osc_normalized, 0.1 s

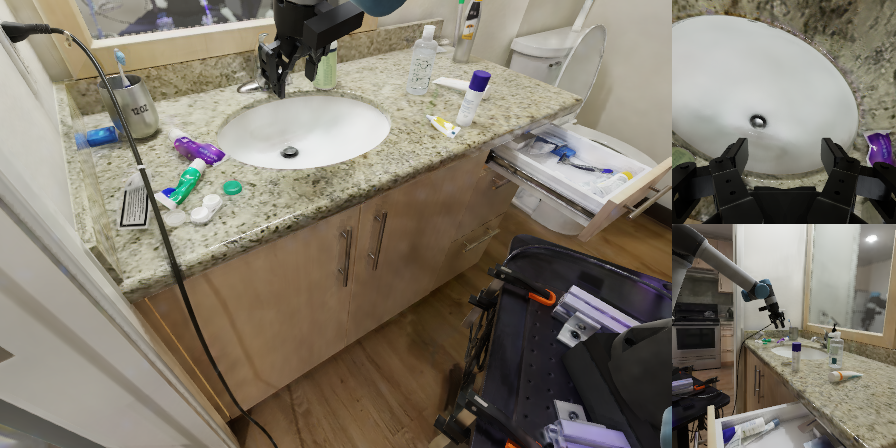R 453 484 145, 34 13 -93, -70 70 -15, 64. Camera -130 425 377, 70 -3 -71, -1 -100 3

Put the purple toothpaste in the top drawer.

[0.003, 0.178, -0.013, -0.040, 0.072, 0.046, -0.51]
